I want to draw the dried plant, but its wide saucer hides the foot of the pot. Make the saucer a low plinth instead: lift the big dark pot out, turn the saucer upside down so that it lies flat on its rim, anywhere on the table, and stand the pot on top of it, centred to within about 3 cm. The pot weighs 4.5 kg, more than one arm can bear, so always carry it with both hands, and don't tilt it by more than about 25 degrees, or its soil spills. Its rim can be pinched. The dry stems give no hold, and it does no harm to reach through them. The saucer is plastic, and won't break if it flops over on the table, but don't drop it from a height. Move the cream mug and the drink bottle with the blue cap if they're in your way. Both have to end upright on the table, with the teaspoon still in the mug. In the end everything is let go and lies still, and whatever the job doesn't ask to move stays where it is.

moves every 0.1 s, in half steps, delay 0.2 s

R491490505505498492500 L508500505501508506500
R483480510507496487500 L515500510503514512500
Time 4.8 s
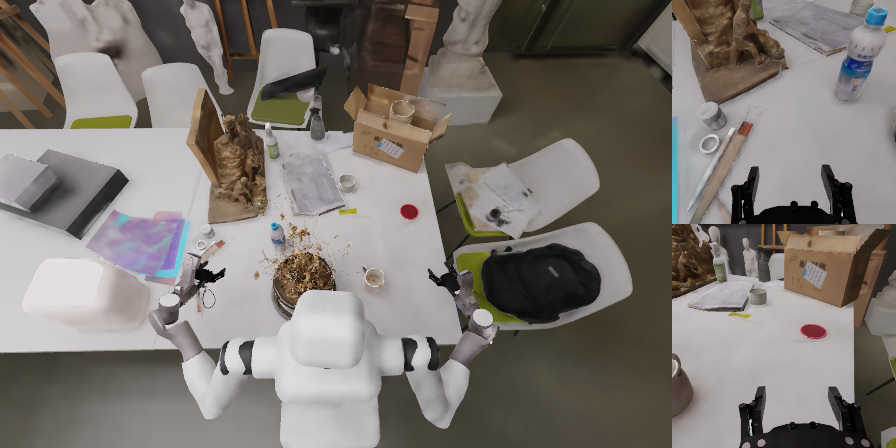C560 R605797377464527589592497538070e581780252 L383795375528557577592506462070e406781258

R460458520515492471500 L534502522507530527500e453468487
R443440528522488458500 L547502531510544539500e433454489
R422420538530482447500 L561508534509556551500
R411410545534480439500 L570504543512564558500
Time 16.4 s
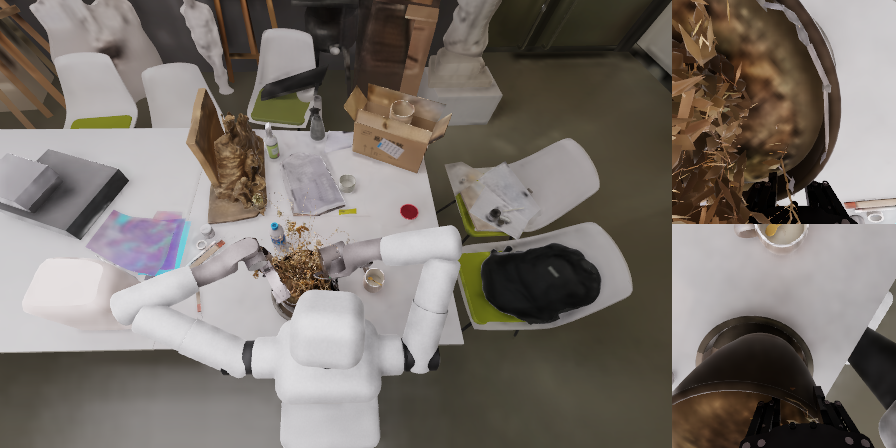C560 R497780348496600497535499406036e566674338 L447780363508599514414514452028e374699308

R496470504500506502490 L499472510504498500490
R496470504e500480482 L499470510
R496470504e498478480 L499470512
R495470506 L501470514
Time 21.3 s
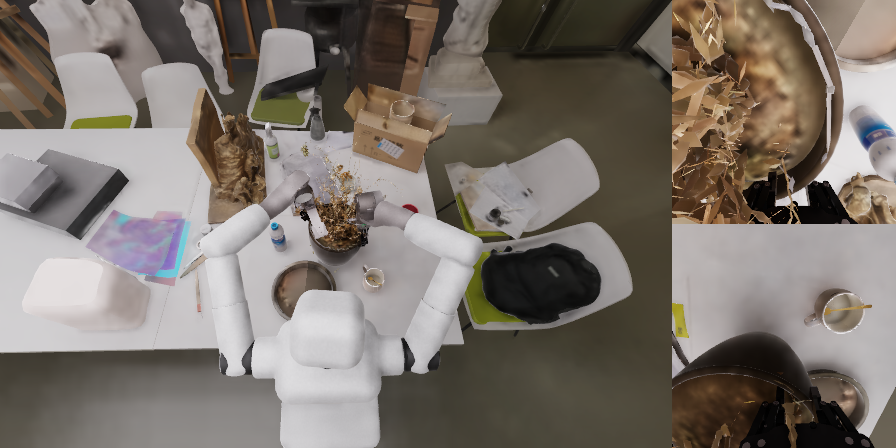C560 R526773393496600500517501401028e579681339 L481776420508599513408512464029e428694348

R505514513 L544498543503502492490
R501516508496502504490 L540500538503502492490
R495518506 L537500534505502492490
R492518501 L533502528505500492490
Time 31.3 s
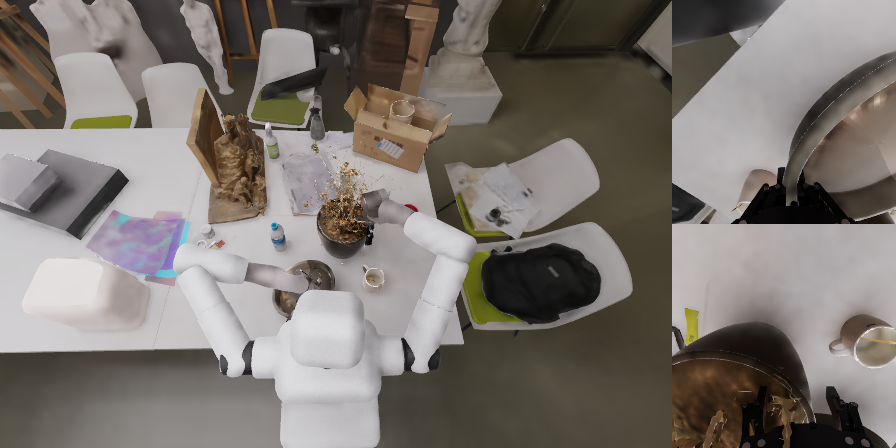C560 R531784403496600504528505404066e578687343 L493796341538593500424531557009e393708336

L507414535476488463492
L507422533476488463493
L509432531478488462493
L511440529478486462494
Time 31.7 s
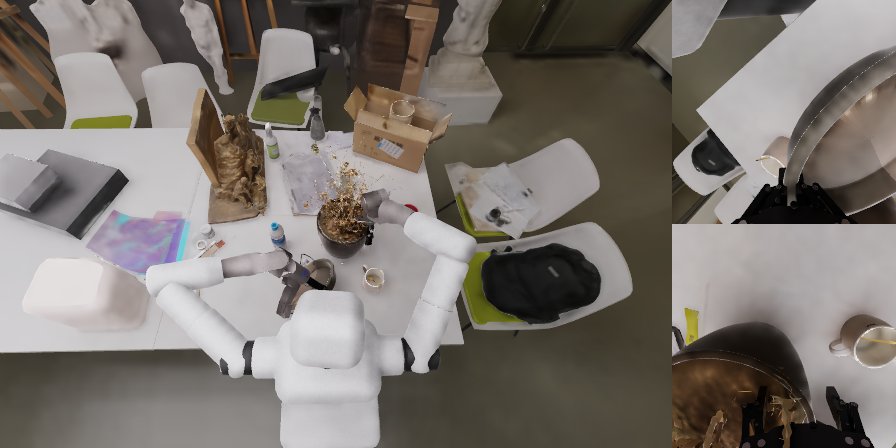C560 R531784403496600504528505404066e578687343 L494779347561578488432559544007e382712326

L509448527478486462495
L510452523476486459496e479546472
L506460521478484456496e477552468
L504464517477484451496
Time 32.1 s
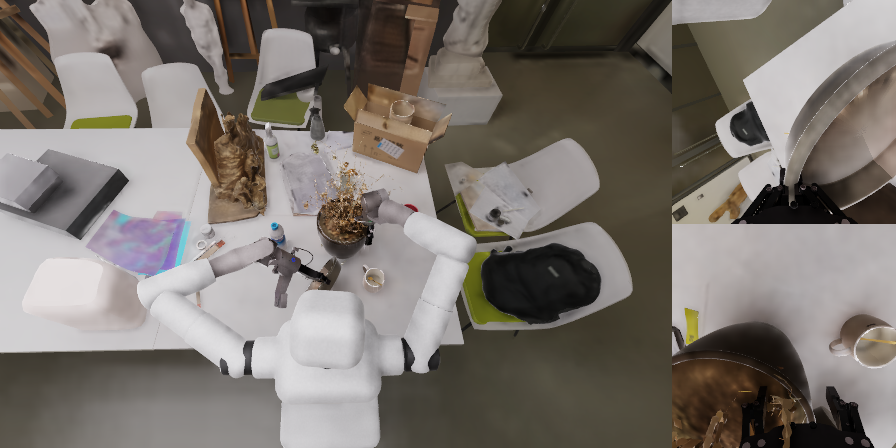C560 R531784403496600504528505404066e578687343 L496771351579559484446579529005e377717320

L495474512477484451496
L487482513479484452496
L473496511479488454496
L467504511481490454496
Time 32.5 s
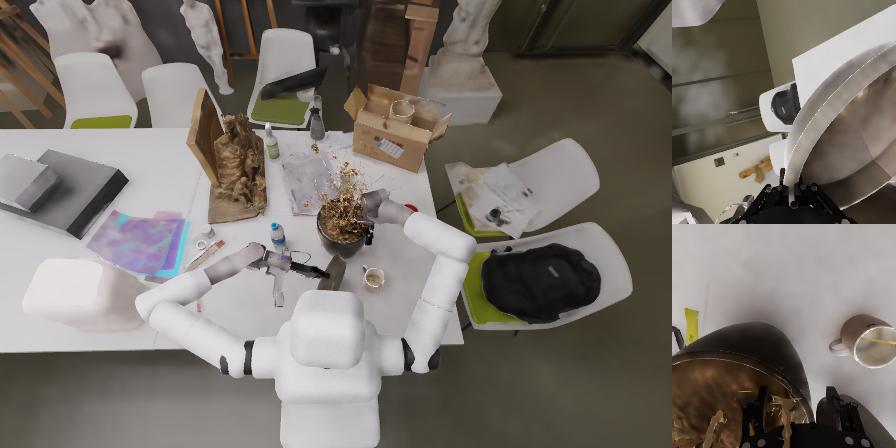C560 R531784403496600504528505404066e578687343 L495766353595527486475596511005e374726315

L456514514482490458496
L450520515484494462496e507550493
L462518514489496475496e508542497
L476506514492496481496
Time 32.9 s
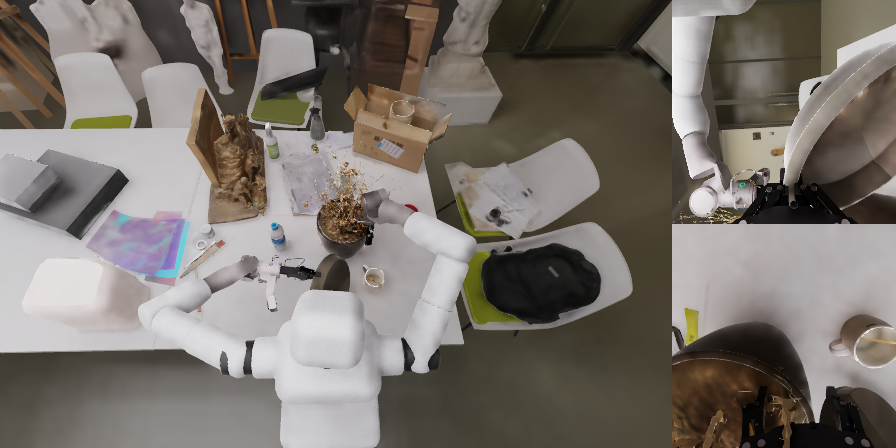C560 R531784403496600504528505404066e578687343 L487770355599497490503600500005e374734312

L491494507497500488496
L500490504499500494496
L502486502
L502486502
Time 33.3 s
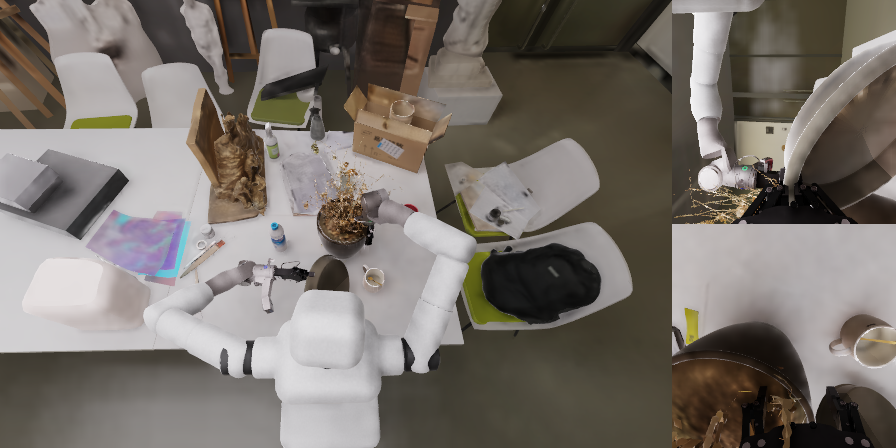C560 R531784403496600504528505404066e578687343 L483772357599490491510599496005e375739312

L502486500
L502486500
L502488502
L500492502
L500494500
L500496500
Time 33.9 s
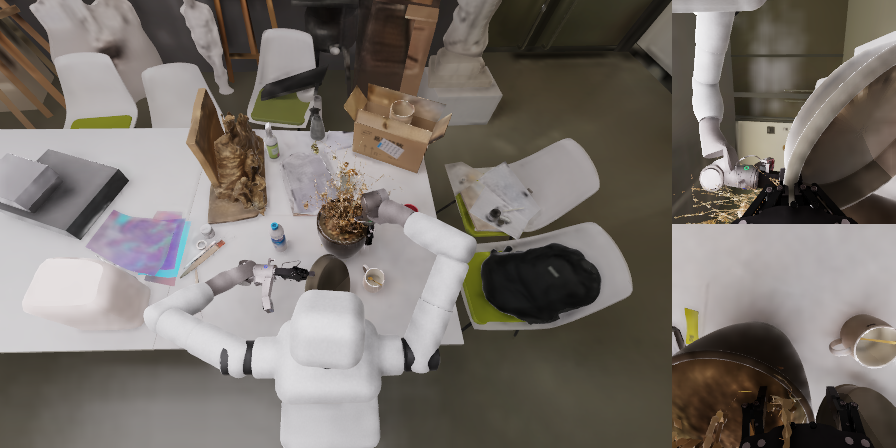C560 R531784403496600504528505404066e578687343 L484771357599489491511599496005e375739312

hold
hold
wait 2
L491502505500500502536
L485506509501500506536
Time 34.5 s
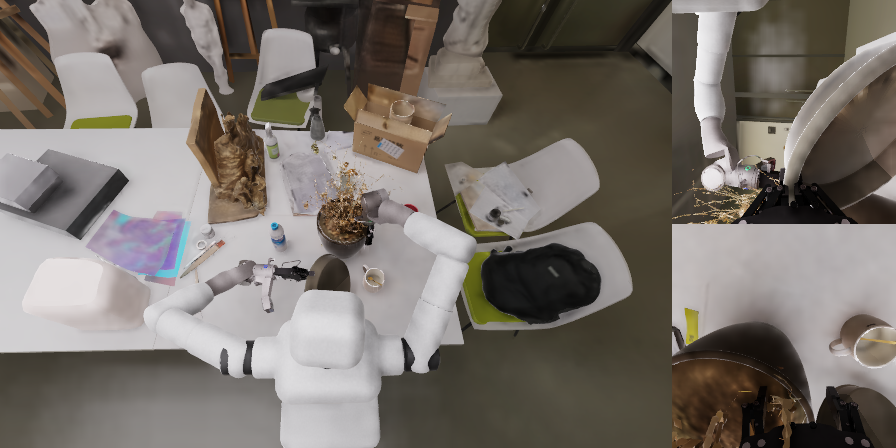C560 R531784403496600504528505404066e578687343 L484771357599489491511599496005e374738312

L472518515505500513527
L464532516504500517508
L458534518504500519512
L456536516506500521511
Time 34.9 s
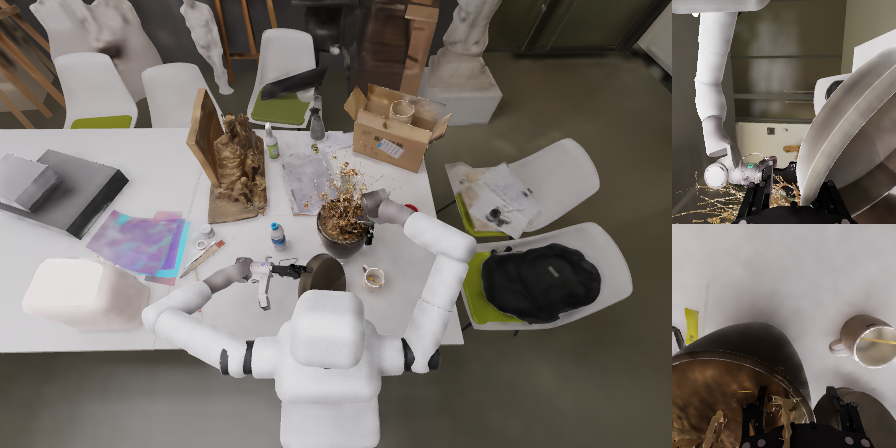C560 R531784403496600504528505404066e578687343 L478771359599493490506600498042e374737311

L454538517506500521525
L454538517506500521519
L452546519506500523512
L450552517508500523500
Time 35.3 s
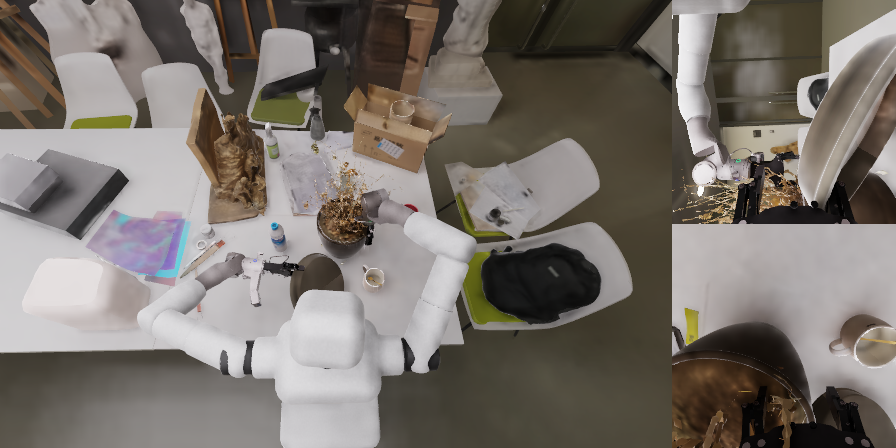C560 R531784403496600504528505404066e578687343 L470777362599506489494600502068e373735310

L450566517508500525500
L450578515505500527500
L454586515507500527500
L456592514507500527500
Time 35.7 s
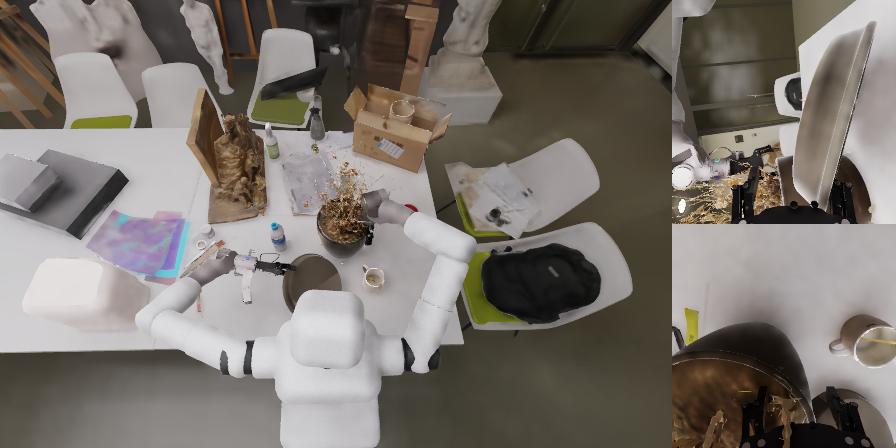C560 R531784403496600504528505404066e578687343 L462786365597520489480598507070e373734310

L461598512507500527500
L465602508507500529500
L473602505505500529500
L478600500505500527500
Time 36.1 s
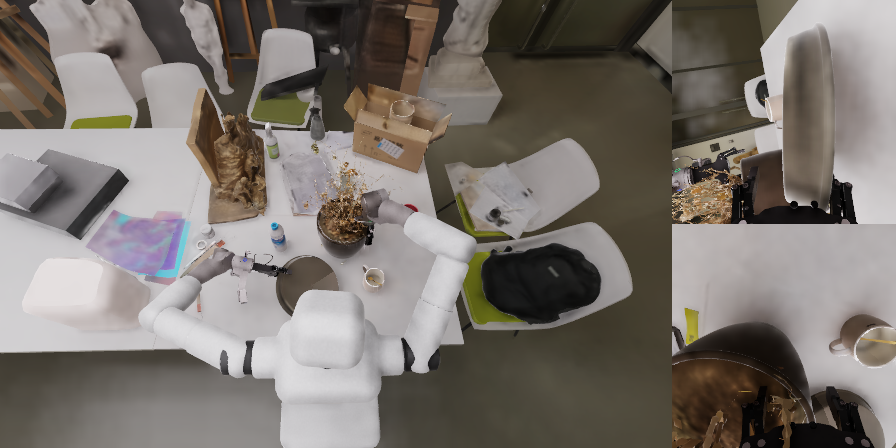C560 R531784403496600504528505404066e578687343 L454806368591539491462591514070e374736313

L484582498504500522500
L486564497502502518500
L415536503501502510500
L340516510
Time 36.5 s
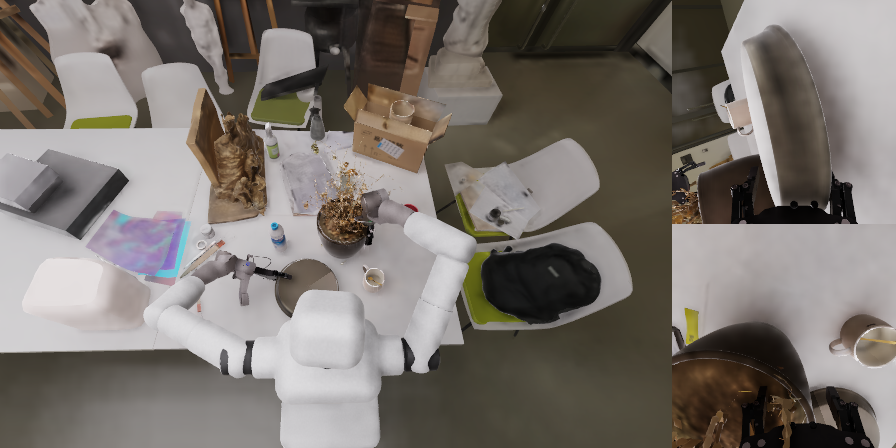C560 R531784403496600504528505404066e578687343 L453817368586550492452586517071e375737314

L377494522501492506500
L460470518502490504500e486488478
L507428511500494496500
L513398515501492492500
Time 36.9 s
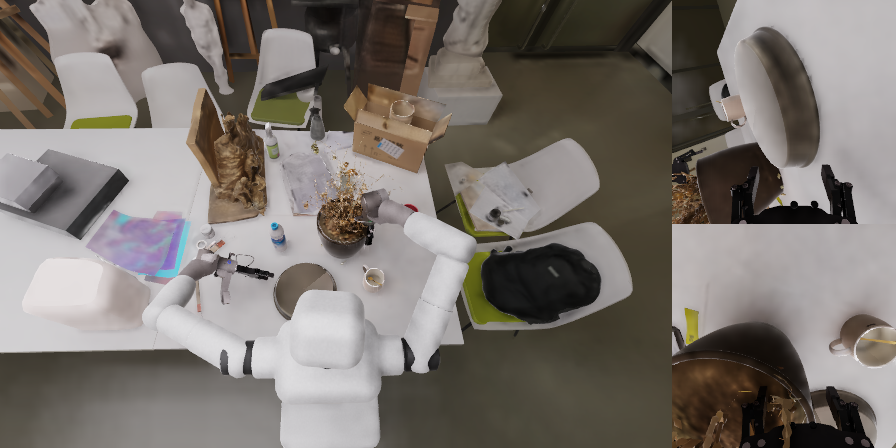C560 R531784403496600504528505404066e578687343 L435813371587548494453587516071e374735312

L515388526503488492500
L519388532503488492500
L522392538501488494500
L525398549498486496500
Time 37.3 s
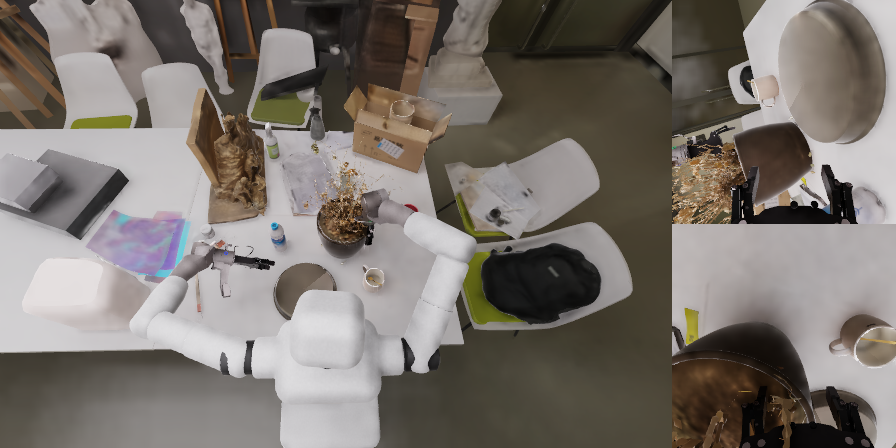C560 R531784403496600504528505404066e578687343 L440788376592539501461591513071e371730307

L530410559498486498500
L533422568498486502500
L540442576495486510500
L542458585493484513500
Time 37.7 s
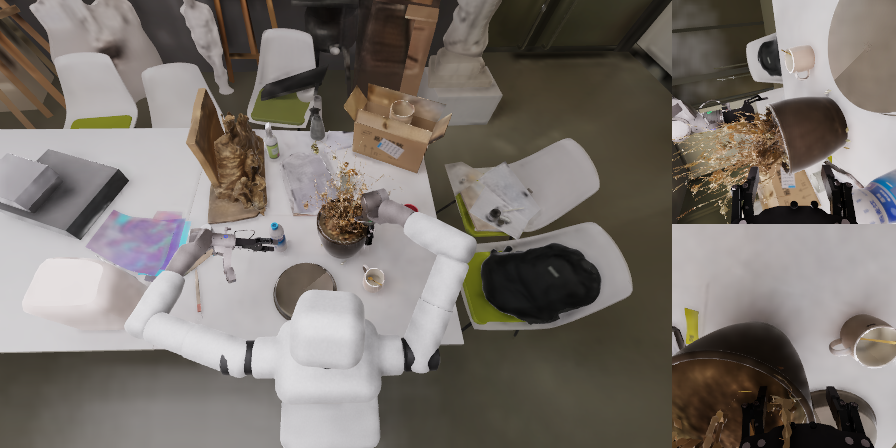C560 R531784403496600504528505404066e578687343 L448765389594533511466594507071e371726309

L549484595492484523500
L554504606491482533500
L562526605490484543500
L564544603489484553500
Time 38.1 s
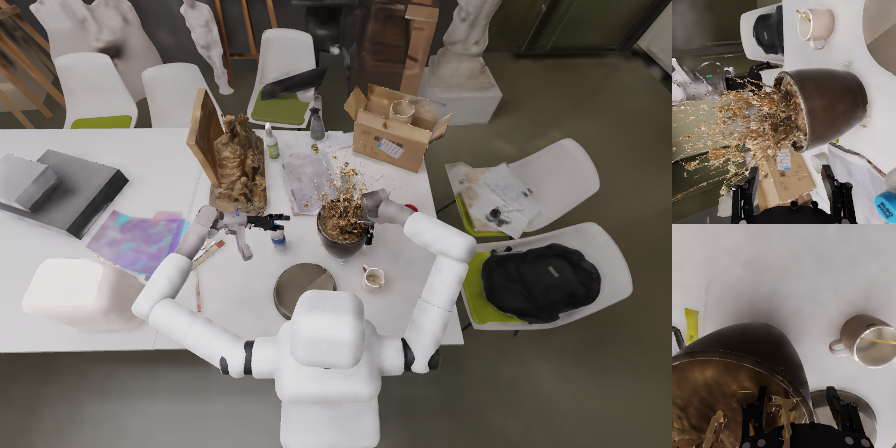C560 R531784403496600504528505404066e578687343 L460757408588544520456590496071e379719321

L569562591489484567500
L572570582490486577500e635458600
L575566558492490582500e660470591
L578558540492490582500
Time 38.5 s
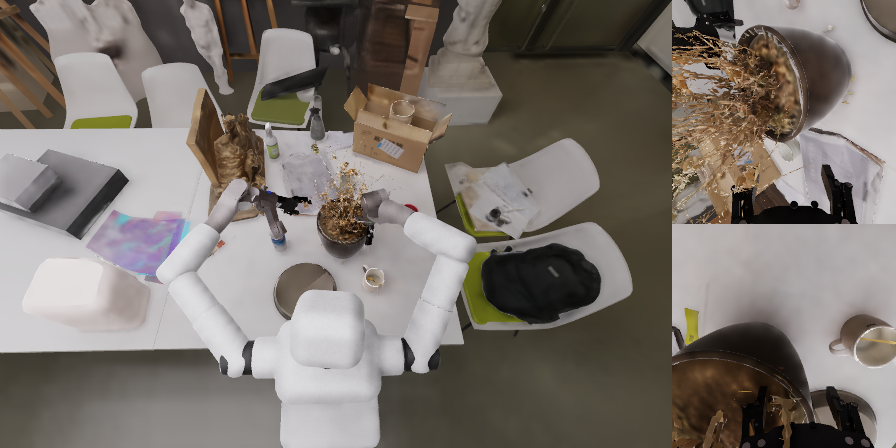C560 R531784403496600504528505404066e578687343 L475767427557579523423561482071e400709340

L552542521496494564500
L529526513500496544500
L493516513500496524500
L489510507499498510500
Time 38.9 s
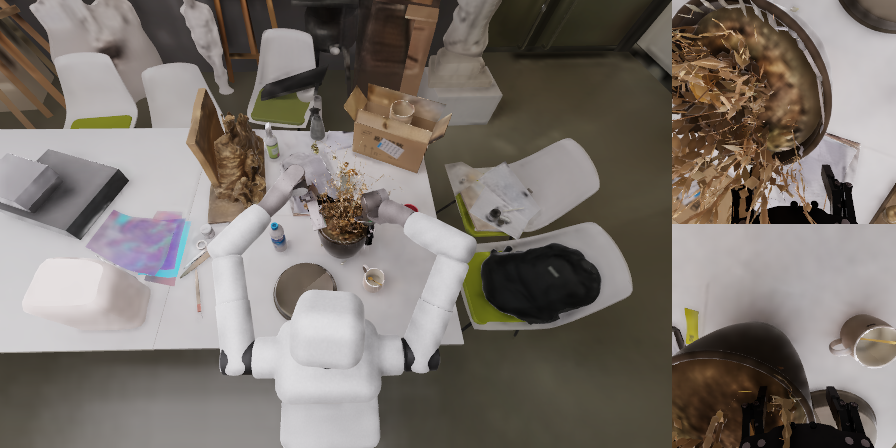C560 R531784403496600504528505404066e578687343 L489775432519596521406524477071e427705351

L475510508499496506500
L479510504501498506500
L481510504501498506500
L479508504499498508500
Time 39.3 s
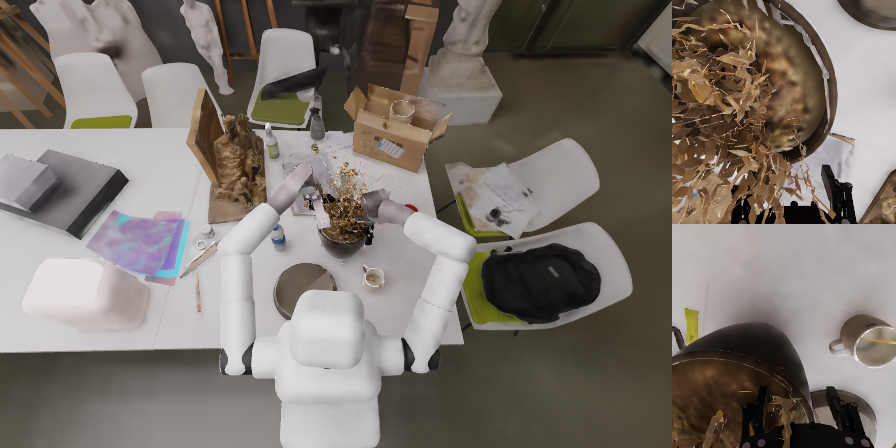C560 R531784403496600504528505404066e578687343 L490775432518596521405522477071e432706352

L486504503
L496504502
L496504500
hold
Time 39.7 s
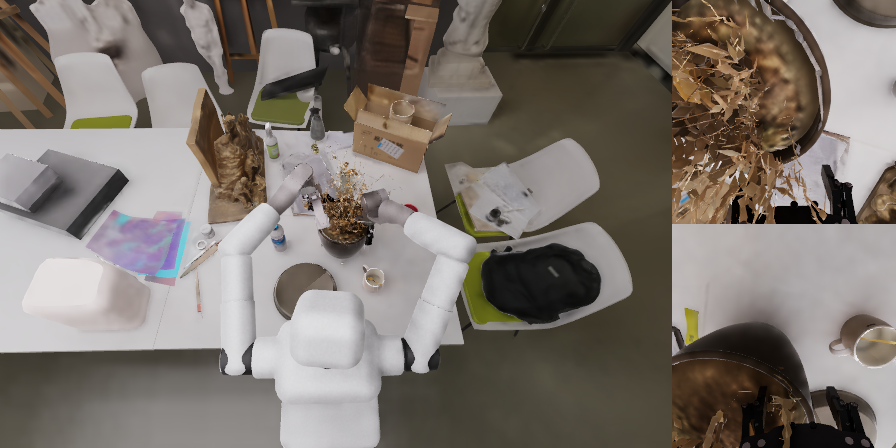C560 R531784403496600504528505404066e578687343 L488776432515597520405520476071e432706352

hold
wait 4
R504502504 L500508502
R507502509498496500500 L500516500
R513506515498492500500 L504532498
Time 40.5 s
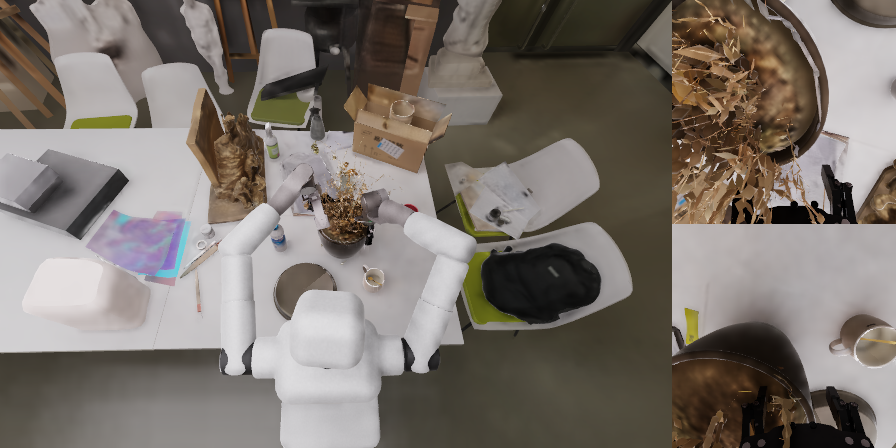C560 R531784404495600504528505404066e578688344 L487777433514597521405519476071e432707352

R516510520498492498500 L504544498
R516514516498494498505 L502548498
R513516513498494498500 L504544496
R507516507 L504528496
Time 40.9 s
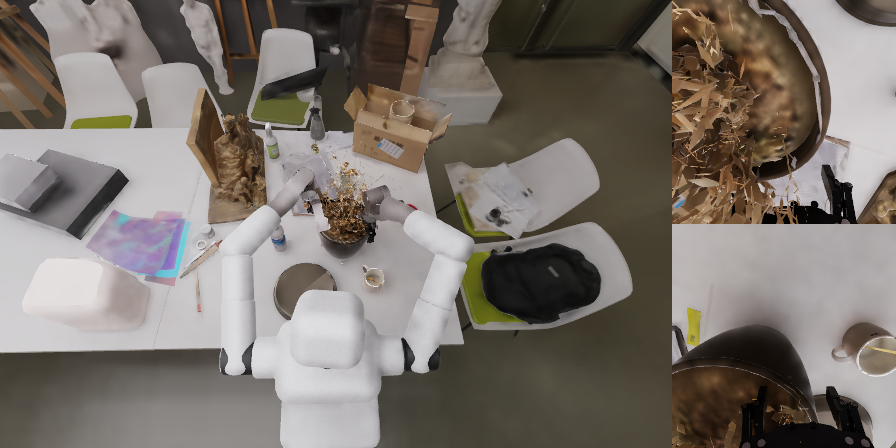C560 R534786407496600502534504406068e577689345 L487785433514597521405519476071e432709353

R502512502 L504516496
R502508500500500500460 L504506498502500498460
R502504502500500500460 L504504498502500498460
R502502500500500500460 L500500498500500500460
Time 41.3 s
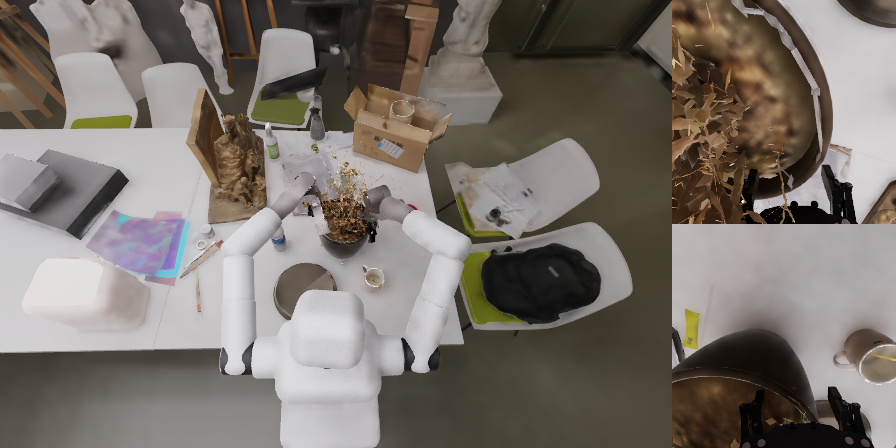C560 R534787408496600502535503406048e577691346 L488788433515597521405520476049e432711353

R502500500500500500463 L502498500500500500461
R504500498498500498473 L504498500500500500473
R504500498498500500473 L506496501500500498477
R504500498500500500473 L506496501500500498477
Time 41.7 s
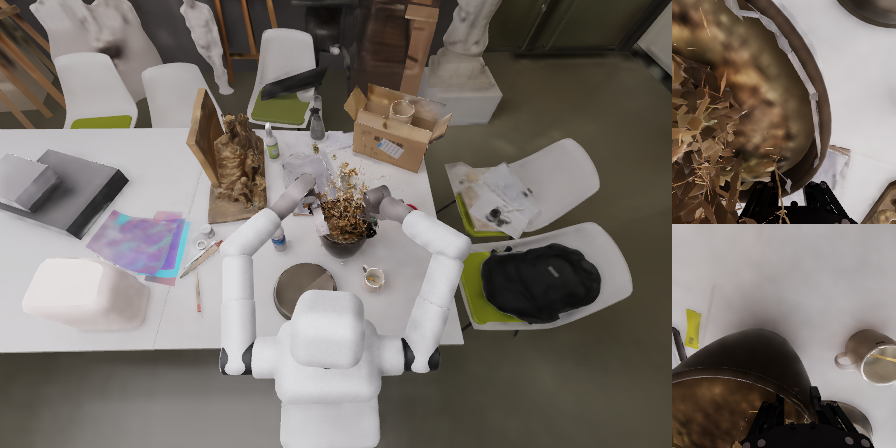C560 R534788408496600502535503406028e577691346 L487788432514597521405519476024e432711353

L506496501500500498477
R504500498498512500490 L506496501498490496490
R502500498498522500490 L506496501497480494490
R500502498498516500490 L504498502498484496490
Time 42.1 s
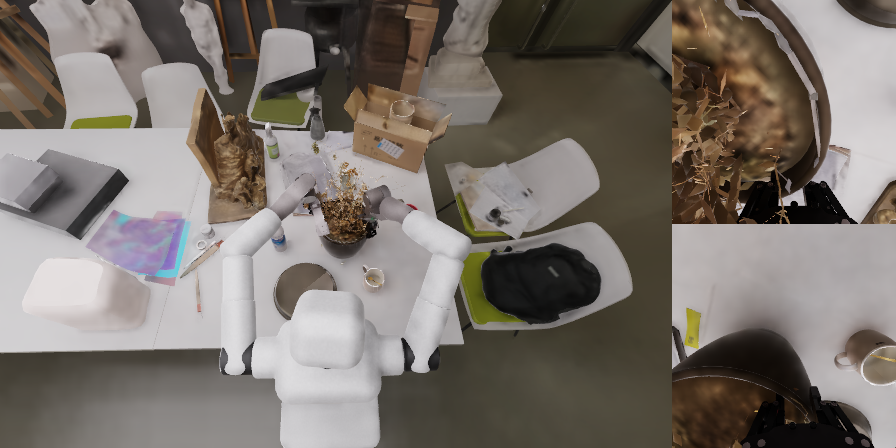C560 R534788408496600502533503406029e577691346 L487788432514597521405519474024e432711353

R498502498498506502470 L503498506500492496490
R496502498498502502470 L501496508502494496490
R496502498498502502470 L501496508502494496490
R496502498 L501498508
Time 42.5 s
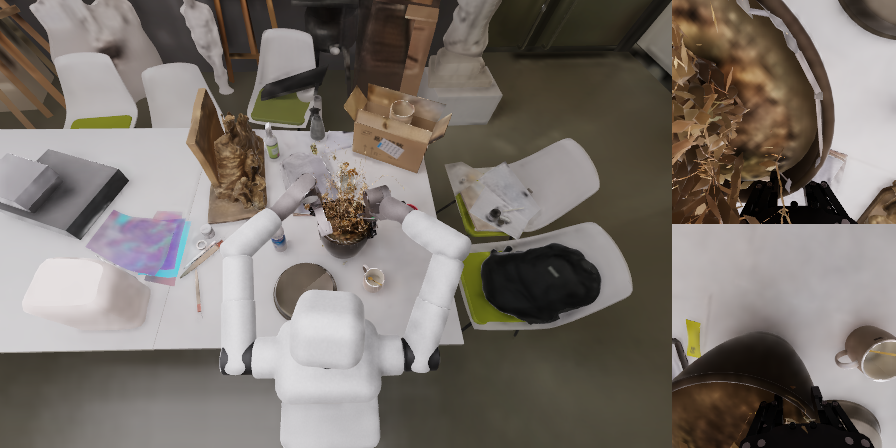C560 R535787408497600502528503404031e576691346 L487788431513597520407519470025e432711353

R496502498 L501498508
R496502498 L501496508
L501496508
R496502498500506502490 L501498508500494496490
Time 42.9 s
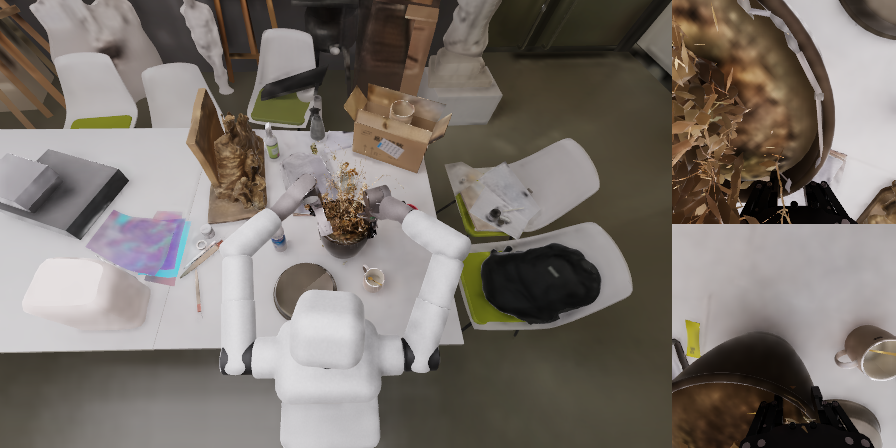C560 R535787408497600502527502404031e576691346 L488788431513597520407519469025e431711353

R496502498500512502490 L501498508500490496490
R498500500500514502490 L501494508501488494490
R498498500500516502490 L501492508501486494490
R498496500500512502490 L501492508501488494490
R498494502500504502467 L501490508501492494490
